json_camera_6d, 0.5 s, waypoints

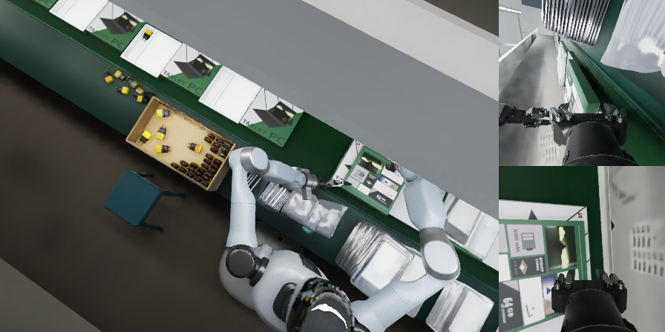R 699 -27 1274, 22 -12 97, 55 -80 -23, 49. L 487 98 1310, 94 11 33, -34 17 92, 84. Camera 1368, 0 -19 -98
{"right": {"position": [0.699, -0.027, 1.274], "rotation": [-0.802, -0.587, 0.110, 0.555, -0.801, -0.226], "gripper": 0.049}, "left": {"position": [0.487, 0.098, 1.310], "rotation": [-0.041, 0.980, -0.195, -0.345, 0.170, 0.923], "gripper": 0.084}}

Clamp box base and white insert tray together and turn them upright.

{"right": {"position": [0.689, -0.086, 1.313], "rotation": [-0.835, -0.540, 0.104, 0.507, -0.830, -0.235], "gripper": 0.000}, "left": {"position": [0.487, 0.095, 1.309], "rotation": [-0.038, 0.981, -0.192, -0.344, 0.168, 0.924], "gripper": 0.084}}
